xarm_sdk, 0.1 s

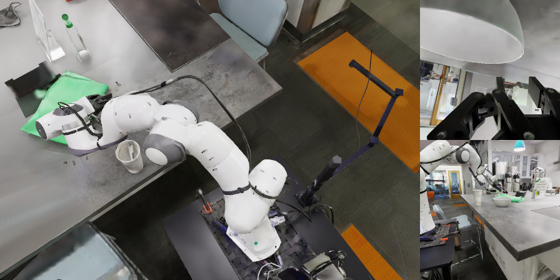R 684 221 115, 34 -80 -50, 87 47 -17, 37. Camera -211 289 1305, 39 -23 -89, -52 -85 -1
arm.set_servo_cartesian([684.1, 220.7, 115.1, -161.5, 58.5, 134.5])
arm.set_gripper_position(352)

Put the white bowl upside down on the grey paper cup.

arm.set_servo_cartesian([686.1, 222.1, 115.2, -161.6, 59.8, 134.3])
arm.set_gripper_position(346)
